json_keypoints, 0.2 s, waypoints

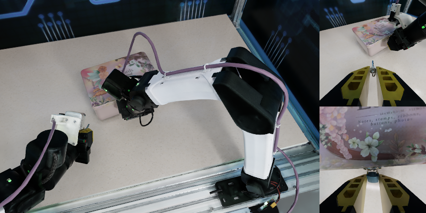R 316 -15 49, 44 11 -89, 11 -99 -6, 24. L 231 130 122, 78 -36 -51, -42 -91 -1, 12. Camera -103 -8 702, 53 -13 -84, -23 -97 0
{"right": {"points": [263.1, -27.7, 156.0, 313.8, 6.8, 50.5, 318.7, -36.6, 47.8]}, "left": {"points": [137.0, 173.1, 182.8, 224.0, 115.4, 121.5, 237.7, 144.7, 121.9]}}

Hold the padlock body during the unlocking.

{"right": {"points": [273.5, -29.8, 166.7, 308.3, -11.4, 52.9, 309.5, -31.4, 51.8]}, "left": {"points": [137.0, 144.2, 162.5, 235.7, 103.6, 106.9, 241.7, 122.7, 107.1]}}
